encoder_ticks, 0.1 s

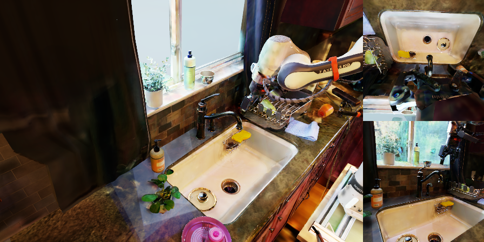R joints 16 -12 8 -124 -5 123 21, 500 206 308, 20 0 -98, -6 100 -2, 90. Camera 35 1016 880, 61 -53 -58, -66 -76 0
2230,1916,2138,635,1994,3450,2290,90

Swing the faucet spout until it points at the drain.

2234,1901,2140,627,2010,3430,2299,90
